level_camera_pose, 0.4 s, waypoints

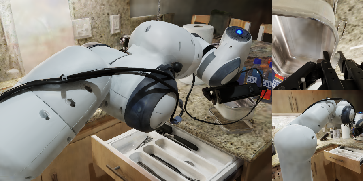R 300 458 953, 6 85 53, -98 16 -14, 17. Camera 553, 0 40 92, 100 0 0
R575615488506585553402516486017

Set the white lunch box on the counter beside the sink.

R540613500505586552403515484000
